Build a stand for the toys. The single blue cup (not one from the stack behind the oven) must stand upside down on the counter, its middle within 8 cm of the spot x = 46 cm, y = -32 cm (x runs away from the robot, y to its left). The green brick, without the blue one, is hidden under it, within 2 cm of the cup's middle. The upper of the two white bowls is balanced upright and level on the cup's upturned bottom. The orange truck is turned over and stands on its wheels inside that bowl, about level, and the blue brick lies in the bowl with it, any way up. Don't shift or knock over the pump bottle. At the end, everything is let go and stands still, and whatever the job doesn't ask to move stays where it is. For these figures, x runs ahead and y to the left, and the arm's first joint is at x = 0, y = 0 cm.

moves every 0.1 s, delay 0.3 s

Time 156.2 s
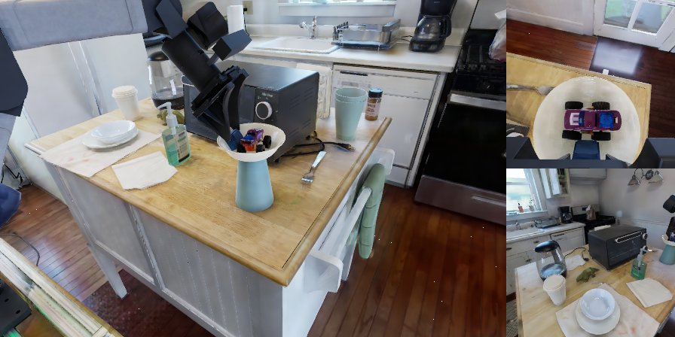C533 R483566381563574477466500406042

R497493501
R494487502
R488477504
R487466508502500498500
R481461509503500496500
R474463511503499495500
R472470509502500496500
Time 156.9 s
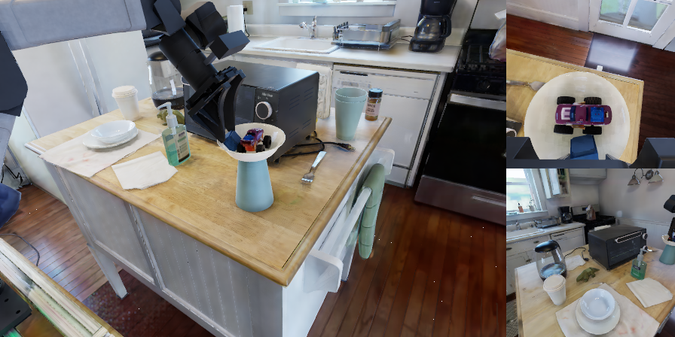C533 R480564379560576474465496406041

R475472506502501496500
R483477503502502495500
R489481503501501495500
R495486502501501496500
R498491502500501497500
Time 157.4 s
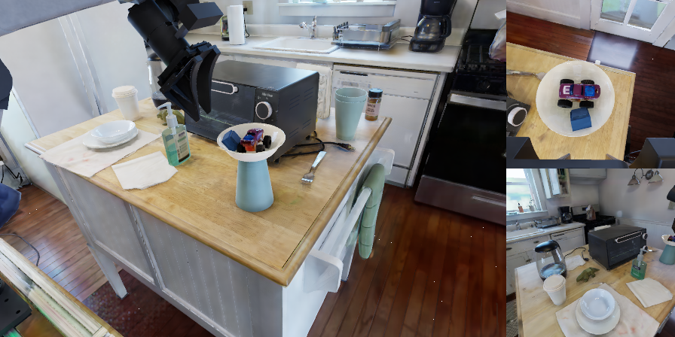C533 R469554381560577477466498406041

R500493502500501497500
R501493503499500497500
R501493503499500497500
R501492503499500497500
R502495503
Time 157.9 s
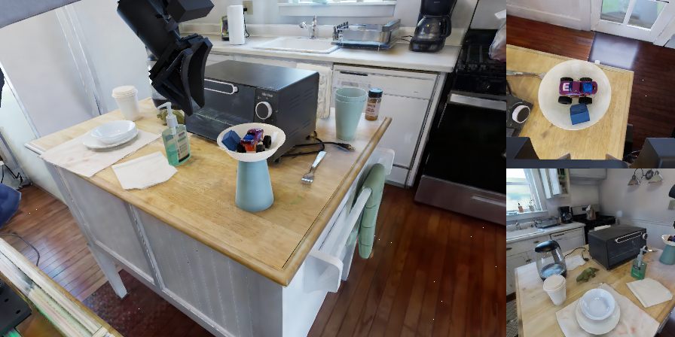C533 R467551381560576477465500406041

R502500502
R502503501
R501504501
R501505502
R501506502
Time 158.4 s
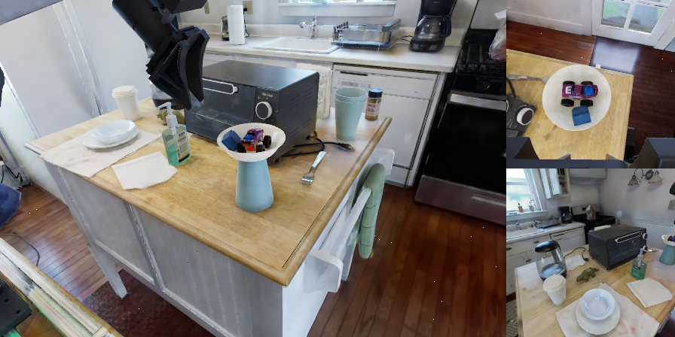C533 R467548381563574477465501406041

R501506502
R500504501
hold
hold
hold
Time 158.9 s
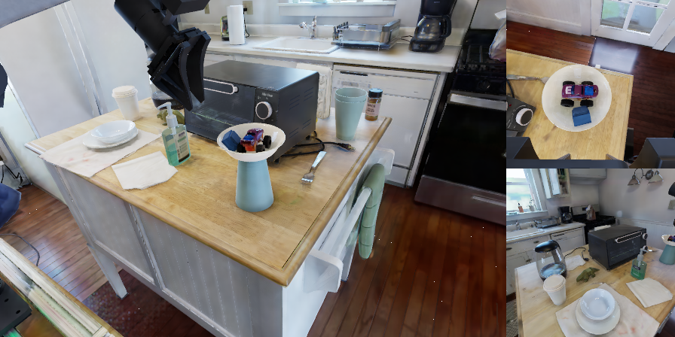C533 R467549381563574477465500406041

hold
hold
hold
hold
hold
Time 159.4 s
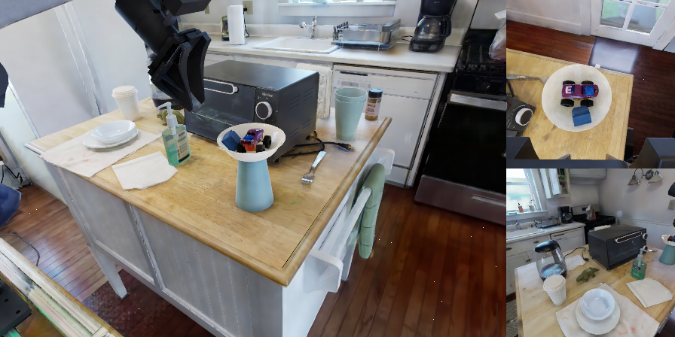C533 R467549381563574476465500406041

hold
hold
hold
hold
hold
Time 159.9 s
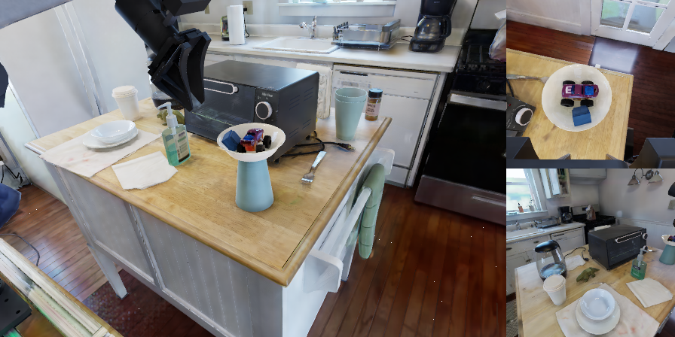C533 R467549382563574476465500406041

done
